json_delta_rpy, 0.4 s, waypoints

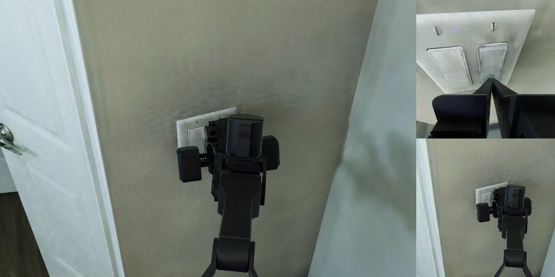R 612 -8 165, 87 19 -46, 22 -98 0, 0. Camera -120 1 885, 73 2 -69, 2 -100 0

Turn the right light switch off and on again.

{"arm": {"position": {"x": -10.3, "y": -3.9, "z": 18.0}, "rotation": {"roll": -0.3, "pitch": -0.4, "yaw": 0.0}}}
